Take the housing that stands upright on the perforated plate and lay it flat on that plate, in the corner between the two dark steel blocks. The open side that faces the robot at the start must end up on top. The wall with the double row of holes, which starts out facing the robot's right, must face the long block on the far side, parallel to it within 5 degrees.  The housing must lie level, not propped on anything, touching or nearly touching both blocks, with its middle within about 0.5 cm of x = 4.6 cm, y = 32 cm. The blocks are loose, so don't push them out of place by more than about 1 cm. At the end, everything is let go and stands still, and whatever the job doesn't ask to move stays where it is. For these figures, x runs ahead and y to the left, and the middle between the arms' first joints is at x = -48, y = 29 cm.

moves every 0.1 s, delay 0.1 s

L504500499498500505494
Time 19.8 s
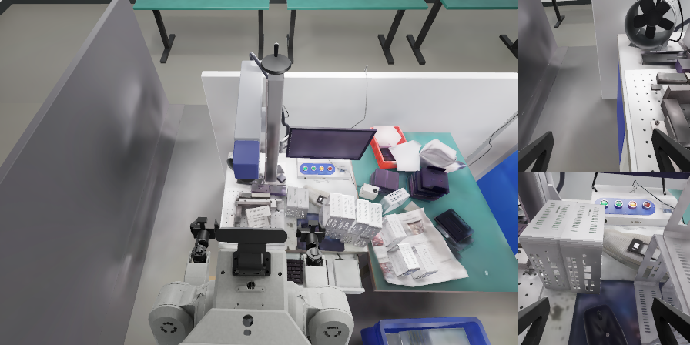C557 R556821381506540592600498494089e543807223 L426818386500537593600504499089e428807227

R502498501 L508500498496500510494
R502498501 L515499498495502514490
L516498498495503516494
L518498497496505518491
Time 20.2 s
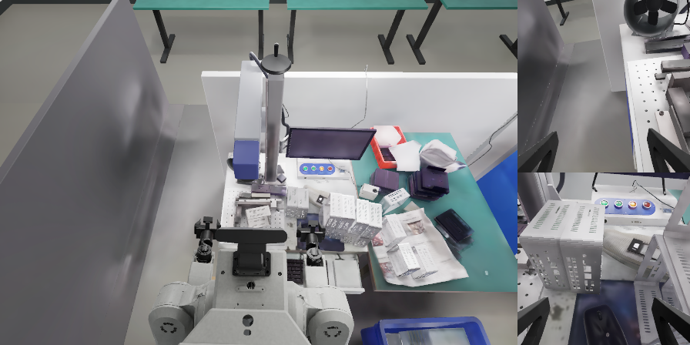C557 R556821381506540592600498494089e543807223 L431819385493543590597523497077e425807228

L519499496496506518494
L522499496497508517490
L522499496499509517493
L524499496500511516490
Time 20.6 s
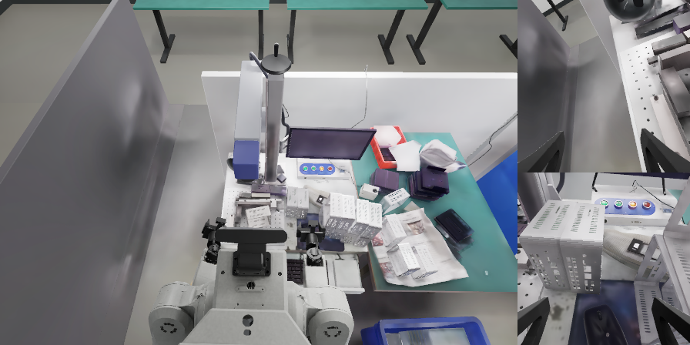C557 R556821381506540592600498494089e543807223 L439819383491544589588546487065e415806230

L524500495500512516494
L525501495502512515491e477496504
L526501496503513515494e481497504
L528502495504513513490
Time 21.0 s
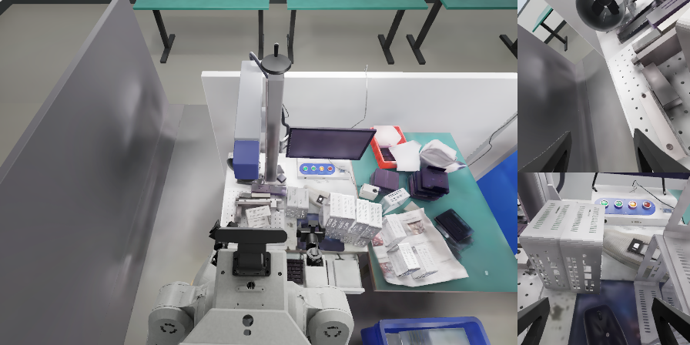C557 R556821381506540592600498494089e543807223 L449818381495540592572564476053e404805233

L530503495504515512494
L526502496506514513491
L525501497507514513494e480496509
L527502497507515512494e484497509
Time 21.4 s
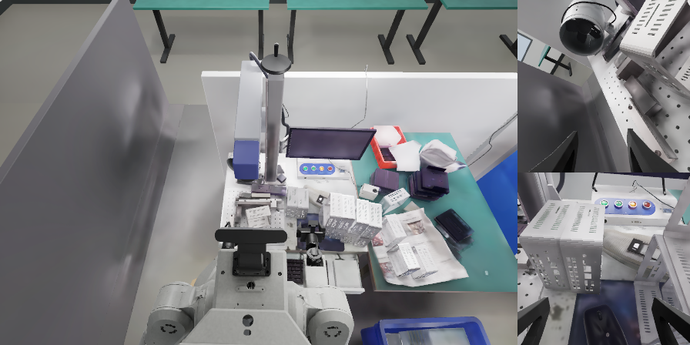C557 R556821381506540592600498494089e543807223 L460819379507532594554578469041e397804237

L528503496507514511500
L528503496508514511500
L525502498509514511500
L522501499510513511500
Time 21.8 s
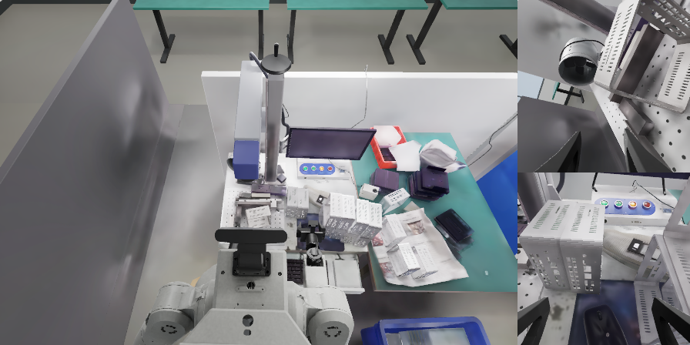C557 R556821381506540592600498494089e543807223 L472820377522523595536588470038e391803241

L520501500510512510500
L514502500506508506500
L511502501505507505500
L511501501506508506500
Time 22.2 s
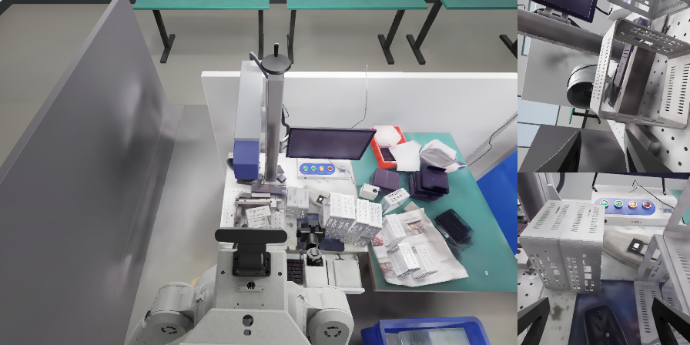C557 R556821381506540592600498494089e543807223 L478820377531516594523594477038e386802247

L512501500506508506500
L507501501505505504500
L508501501505505503500
L509502501505506504500
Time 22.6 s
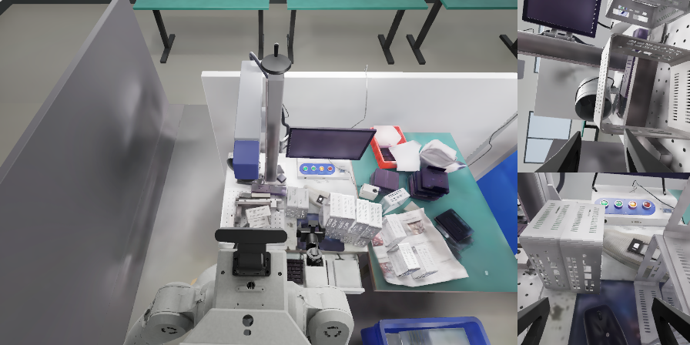C557 R556821381506540592600498494089e543807223 L481820377538510592516597483038e384802251

L509502501505506505500
L507501502504505504500
L505501501502503502500
L503501499
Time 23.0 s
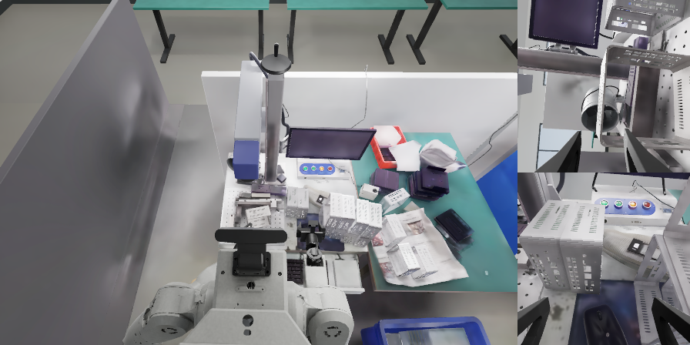C557 R556821381506540592600498494089e543807223 L484820378543507590510599487038e383802254

L502501498
L502501498
L502501498
L502501498
L502501498
L501501498
hold
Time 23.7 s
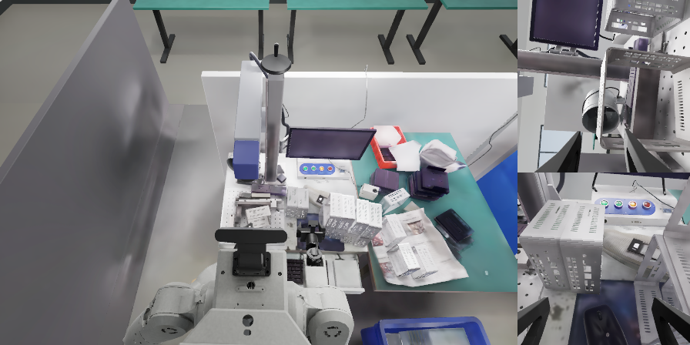C557 R556821381506540592600498494089e543807223 L484820378543507590510599488038e383802255

hold
L505500507504503502500
L510501513508507505500
L514502522509508507500
L512499525508506506500
L509497520506504503500
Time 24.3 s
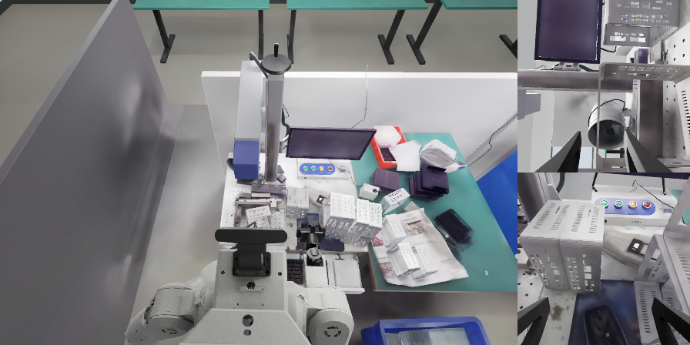C557 R556821381506540592600498494089e543807223 L489822383552502586501600497038e383803261

L508497516504502501494
L508499513501501500494
L507500512
L505498512
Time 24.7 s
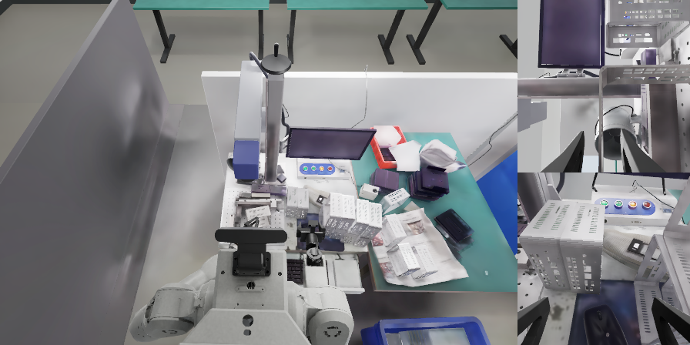C557 R556821381506540592600498494089e543807223 L492821388554500584500600501033e385805267

L504498510
L503499508500500500494
L503499507500500499494
L503499508
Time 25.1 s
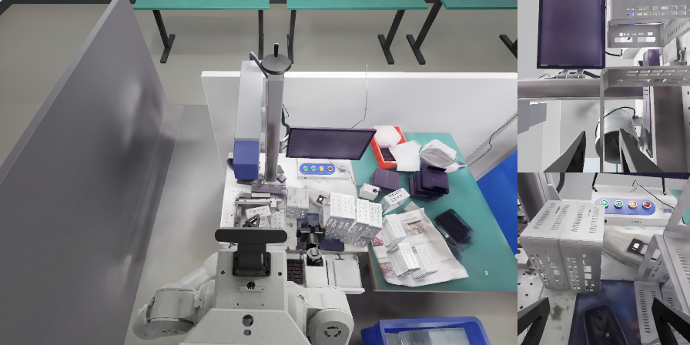C557 R556821381506540592600498494089e543807223 L493821391554499584500600501027e387806269

L503500507500499499491
L502499506500499500491
L501498503500500500477
L500499502500500500482
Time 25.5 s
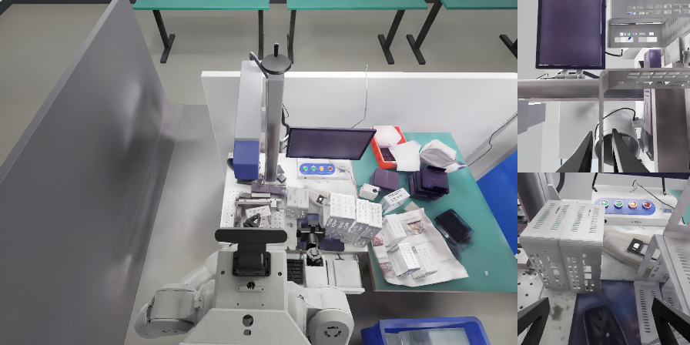C557 R556821381506540592600498494089e543807223 L493821393554499584500600501005e388806270

L500499501500500500495
hold
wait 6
L498494501500500496497
L497488501500500493497
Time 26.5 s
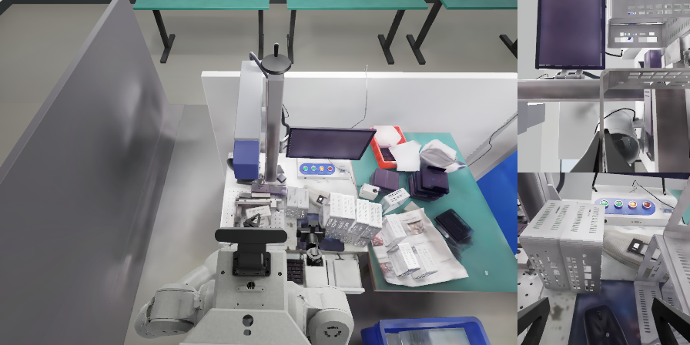C557 R556821381506540592600498494089e543807223 L493821393554499584501600500003e388806270

L496486500501501488497
L495481499502502484497
L495485498501503482497
L494489499500503481497
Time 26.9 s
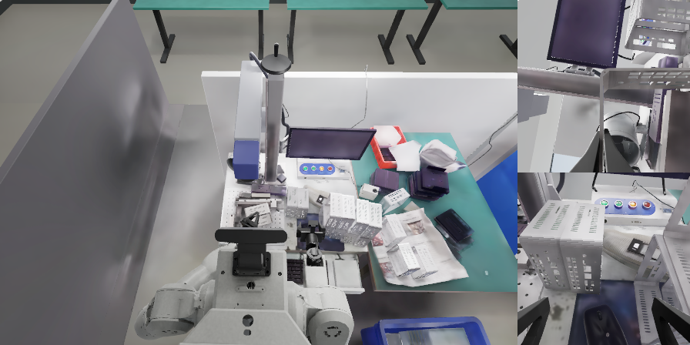C557 R556821381506540592600498494089e543807223 L491815394555488583521598500003e389807269

L493493500498502480497
L493495500498503479497
L493496499497503480497
L492499500495503481497
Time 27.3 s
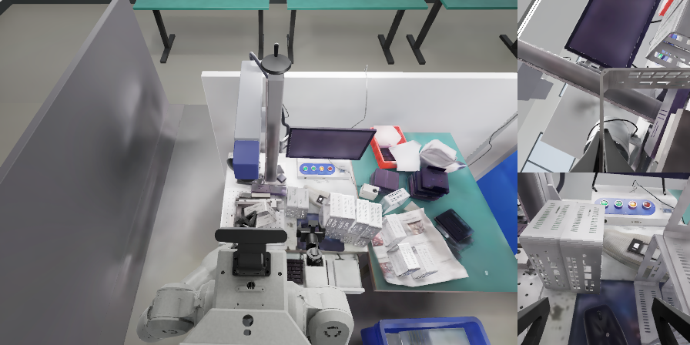C557 R556821381506540592600498494089e543807223 L488814394554477581547588493003e392808266

L490499500494503480497
L491501500494504480497
L491503500492503482497
L492504500490503483497
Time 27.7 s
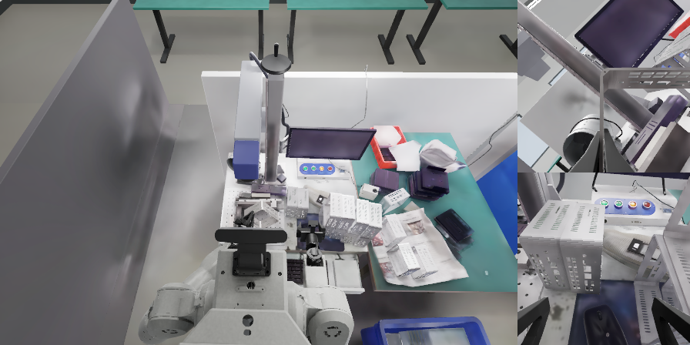C557 R556821381506540592600498494089e543807223 L485815395551473582568571481003e393808264

L492505500489503483497
L493506500488503484497
L492508500486502486497
L492508500485501487497
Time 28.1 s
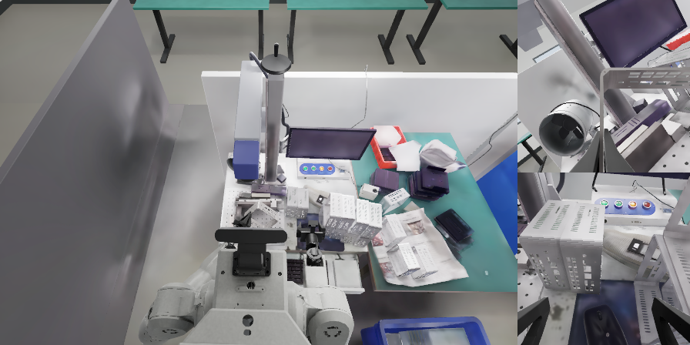C557 R556821381506540592600498494089e543807223 L482820396549480584579550466003e394808262

L493507500485500489497
L493508500484499490497
L492509500483498491497
L492508501482497493497
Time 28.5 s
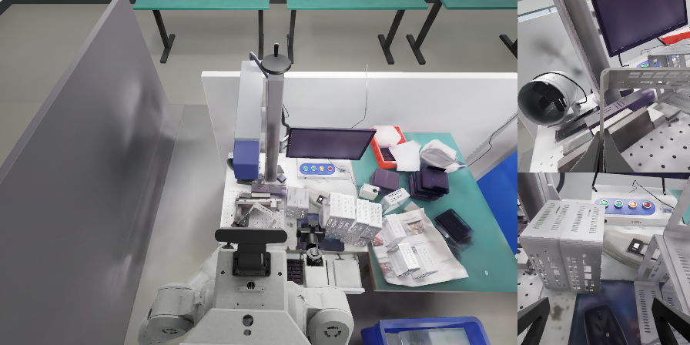C557 R556821381506540592600498494089e543807223 L478825396547495588585529457003e394808259

L494508501482496494497
L495507500482495495497
L496508500483494496497
L496508501483493496497
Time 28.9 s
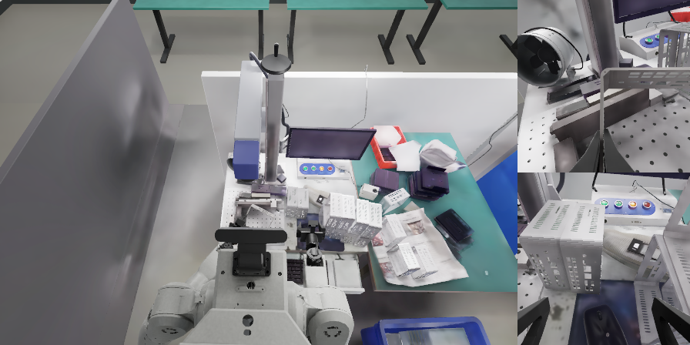C557 R556821381506540592600498494089e543807223 L475831397540519590589513457003e396809256

L496508502483492497497
L496507503483491498497
L497506504484490498497
L497505505485489498497
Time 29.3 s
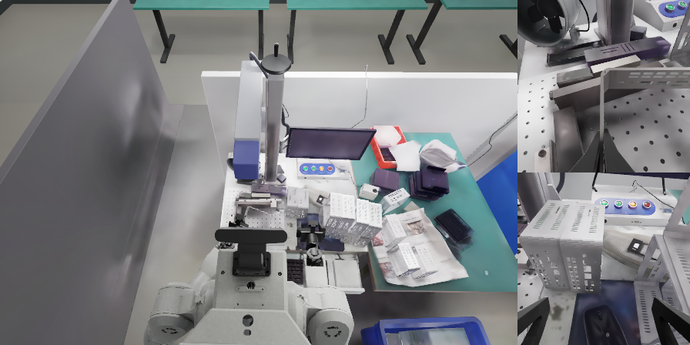C557 R556821381506540592600498494089e543807223 L472838397529542586594503467003e404811256

L498504506485489499497
L499502507487489499497
L502497507493493499497
L503498506494494499497
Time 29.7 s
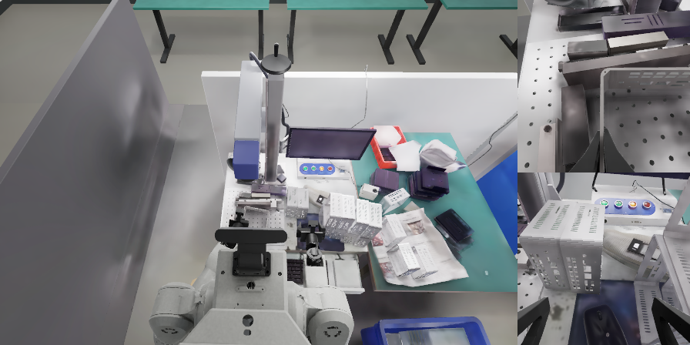C557 R556821381506540592600498494089e543807223 L471840399516558580598499481003e416814257

L499502505491492500497
L497503506490490501497
L503499507492491499497
L504499507492491499497
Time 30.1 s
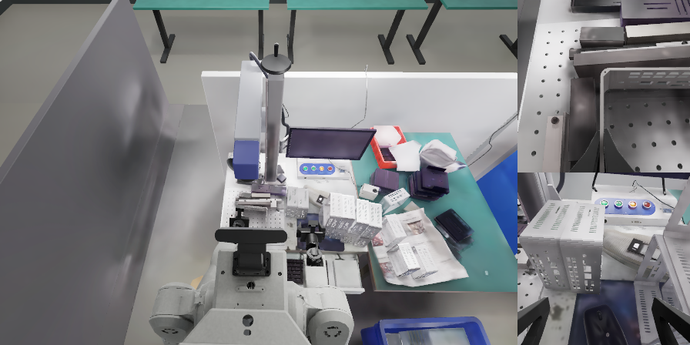C557 R556821381506540592600498494089e543807223 L469843400505569572600501492003e427816260

L502499506495494500497e513502512
L503497504e498501508
L501497503
L495498502
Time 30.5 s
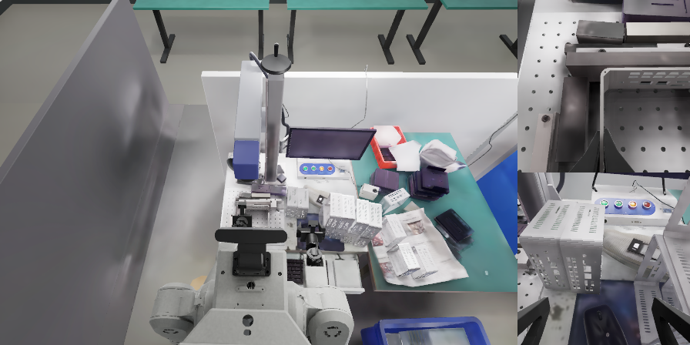C557 R556821381506540592600498494089e543807223 L471843401502573569600500497003e432816263

L498499501
L499498501
hold
hold
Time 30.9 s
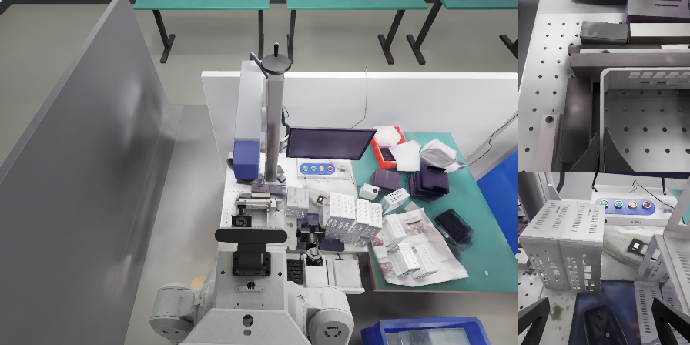C557 R556821381506540592600498494089e543807223 L470842402502572569600500498003e432816263

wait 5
L498503501
L496505503
L496505502
L496506503e484500506
L497505504e481500507
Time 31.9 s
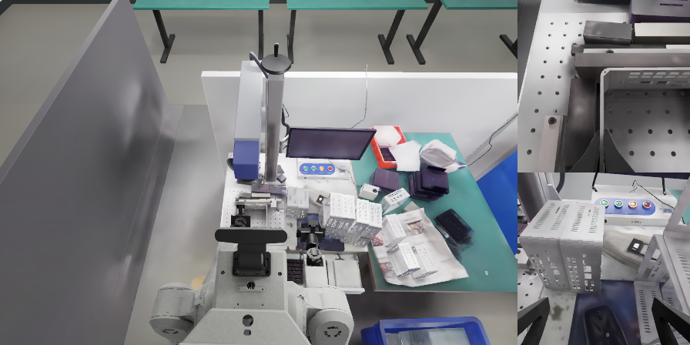C557 R556821381506540592600498494089e543807223 L469844402502572569600499498003e430816263

L496504504
L495503503501500500497
L498503503
L499504502e486499506
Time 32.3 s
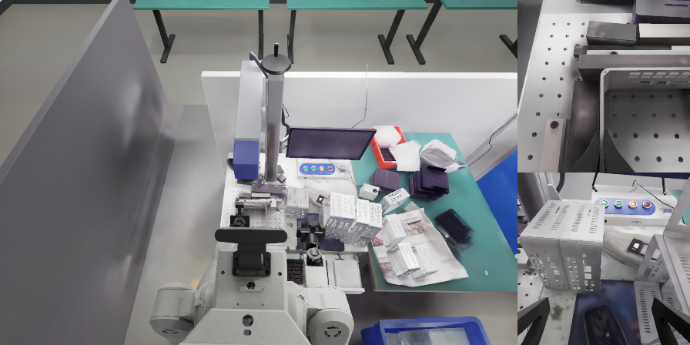C557 R556821381506540592600498494089e543807223 L468845403502571570600499498003e425816265

L498505501e484499507
L498502502
L498501501
hold
